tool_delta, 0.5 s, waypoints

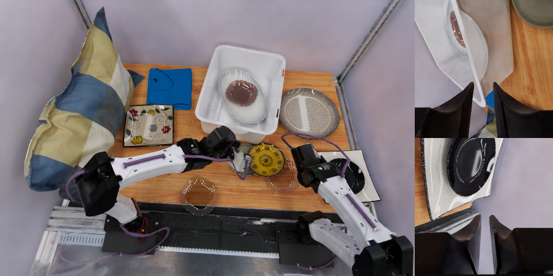R 451 831 285, 71 61 35, 54 -79 29, 15. L 59 787 431, 47 65 59, -35 76 -55, 25. Camera 959, 0 88 47, 100 -1 0

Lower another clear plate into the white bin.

R500500500 L583602345513478490501
